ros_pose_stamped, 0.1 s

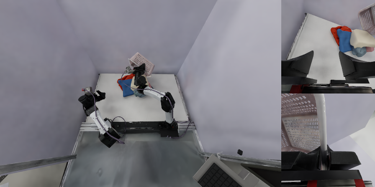R 445 -31 431, 92 -9 37, -38 -25 89, 11. L 258 380 229, 96 -4 -27, 5 -94 33, 88. Camera -178 16 957, 52 -3 -85, -2 -100 3
right_pose: {position: {x: 0.4455, y: -0.0314, z: 0.4315}, orientation: {x: 0.466, y: 0.312, z: 0.639, w: 0.526}}
right_gripper: {position: 0.0114}
left_pose: {position: {x: 0.2580, y: 0.3805, z: 0.2292}, orientation: {x: 0.787, y: 0.121, z: 0.593, w: 0.116}}
left_gripper: {position: 0.0880}

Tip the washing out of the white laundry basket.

right_pose: {position: {x: 0.4382, y: -0.0250, z: 0.4439}, orientation: {x: 0.392, y: 0.323, z: 0.661, w: 0.552}}
right_gripper: {position: 0.0000}
